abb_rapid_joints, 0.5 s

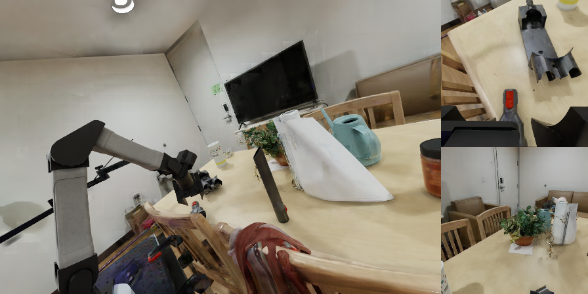R joints 22 113 64 -11 -34 -37, 355 218 70, 17 67 -72, 94 -34 -9, 64. Camera 215 -459 394, 47 86 -22, 76 -52 -40
MoveAbsJ [21.5,113.3,63.8,-11.3,-34.1,-37.5], vmax, fine, tool0;
g_MoveTo 64.3;

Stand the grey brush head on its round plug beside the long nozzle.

MoveAbsJ [22.2,113.7,61.5,-5.6,-38.5,-34.3], vmax, fine, tool0;
g_MoveTo 63.9;
